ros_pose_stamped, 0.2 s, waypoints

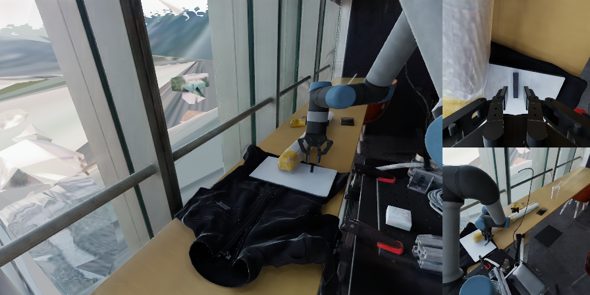R 444 -257 63, -5 22 -97, -98 -19 0, 26. Camera 265 581 510, 56 -72 -42, -81 -58 -9
pose: {position: {x: 0.4439, y: -0.2575, z: 0.0628}, orientation: {x: -0.768, y: 0.631, z: 0.088, w: 0.070}}
gripper: {position: 0.0261}

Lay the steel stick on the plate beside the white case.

pose: {position: {x: 0.4431, y: -0.2556, z: 0.0483}, orientation: {x: -0.767, y: 0.632, z: 0.089, w: 0.070}}
